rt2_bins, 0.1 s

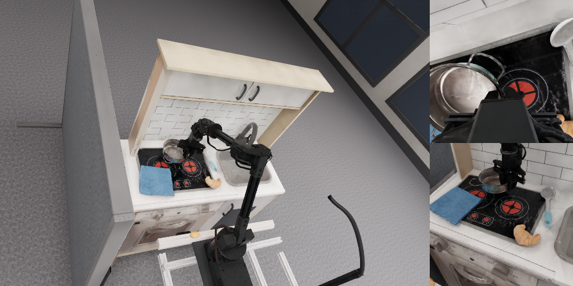R 364 33 54, -3 1 -100, -25 -97 0, 7. Camera -220 491 847, 54 -50 -67, -29 -86 42

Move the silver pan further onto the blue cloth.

0 128 128 128 128 128 128 255
